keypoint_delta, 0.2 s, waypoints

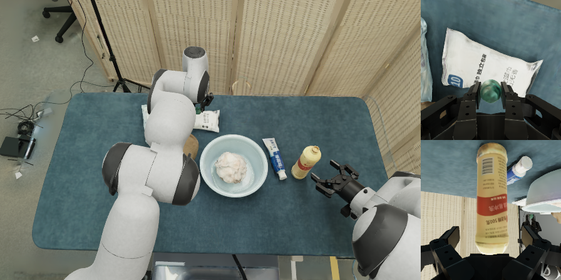R 412 960 402, -50 37 79, -85 0 -53, 85. L -41 1014 693, 0 100 0, 97 0 24, 27. Camera 1122, 1 88 47, 100 -1 0

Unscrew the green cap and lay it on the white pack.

R502499497503500503495500498 L503515501474499494526499507
